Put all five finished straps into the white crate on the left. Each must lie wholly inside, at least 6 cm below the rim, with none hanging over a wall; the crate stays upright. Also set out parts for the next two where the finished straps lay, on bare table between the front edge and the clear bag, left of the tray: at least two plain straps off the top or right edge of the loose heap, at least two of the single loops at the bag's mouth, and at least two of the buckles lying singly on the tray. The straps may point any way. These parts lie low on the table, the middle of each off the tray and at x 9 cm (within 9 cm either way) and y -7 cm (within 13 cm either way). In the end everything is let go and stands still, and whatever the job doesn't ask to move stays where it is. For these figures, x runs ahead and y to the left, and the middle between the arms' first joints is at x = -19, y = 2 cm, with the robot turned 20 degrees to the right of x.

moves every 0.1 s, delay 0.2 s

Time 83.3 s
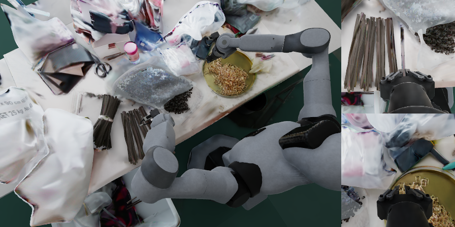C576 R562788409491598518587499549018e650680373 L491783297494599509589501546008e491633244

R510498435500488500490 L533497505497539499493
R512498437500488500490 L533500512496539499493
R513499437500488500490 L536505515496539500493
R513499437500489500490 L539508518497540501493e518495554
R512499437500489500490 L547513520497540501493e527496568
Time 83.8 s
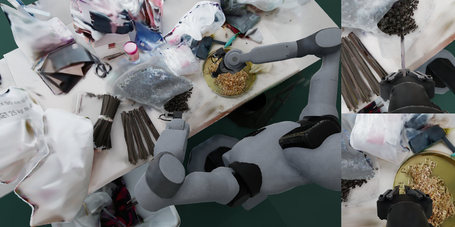C576 R567785378486598516577500564018e661678372 L512781296501600508598501479008e496630247

R512499437500488499490 L550517521496540502493
R512510442500489499490 L549523521496540502493
R511521447500490500490 L546526521497540502493
R509536467499494499490 L530532513499523500493
R505543486 L515537506500506499493e490538530
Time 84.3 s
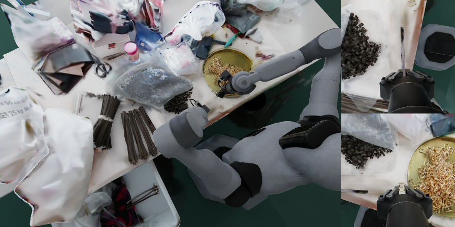C576 R572788350484598514564500577018e662680372 L534791305500600500559501419008e505634274

R503533499 L503529501e483533516
R502520500 L503519501
R499507501 L501508503
R501503500 L500502502
L500499502
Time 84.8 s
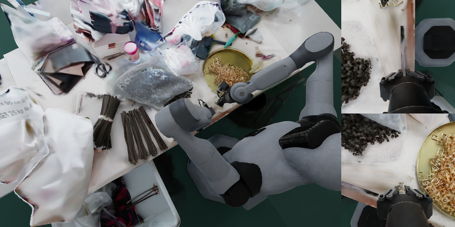C576 R573802346484598512562500578018e658687373 L538802306500600500555500416008e504645286

L500499502
L500499502
L500499502
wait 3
R500499501500500500514 L500500501500500500514
R500499501500500500505 L500500501500500500513
L500500500500500500510
hold
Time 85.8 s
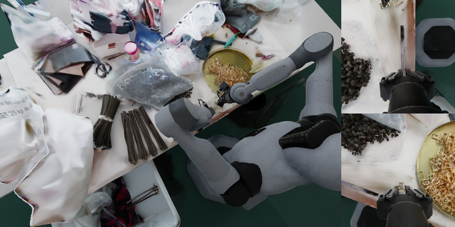C576 R573802346484598512562500578022e658687373 L537802307500600500555500416013e504645287

hold
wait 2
R498486499 L498483500
R497471499 L497466499
R475471494499510500500 L475469501500485501500
R456480488497521499500 L455482499500469501500
